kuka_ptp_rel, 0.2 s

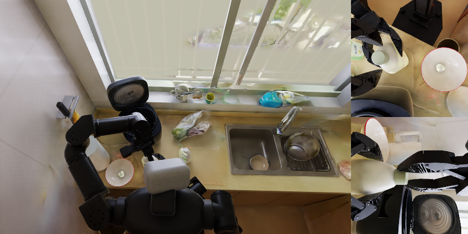R joints 12 -18 36 -113 -3 0 21, 335 134 141, 51 86 -4, 86 -51 0, 72. L joints -117 35 -111 -110 -40 -74 -35, 329 119 204, 0 0 -100, 89 46 0, 58. Camera -91 -36 1322, 53 1 -85, 3 -100 1

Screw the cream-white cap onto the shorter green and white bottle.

R: GRIP(92.4)
L: PTP_REL {A1 -0.59, A2 -0.11, A3 0.09, A4 0.10, A5 0.55, A6 -0.17, A7 0.03}
L: GRIP(58.1)
